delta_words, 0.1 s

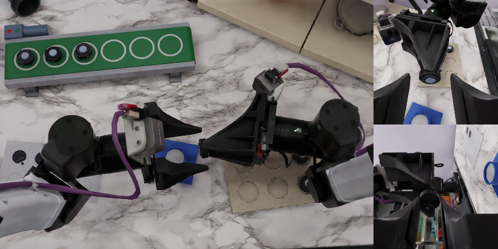R 49 722 239, -99 0 17, 0 100 -1, 28. L 26 712 229, 99 1 16, 16 -1 -99, 55. Camera 853, 1 94 35, 100 -1 0

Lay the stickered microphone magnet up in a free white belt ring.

R right 0 close 11 L tipaway 0 close 39
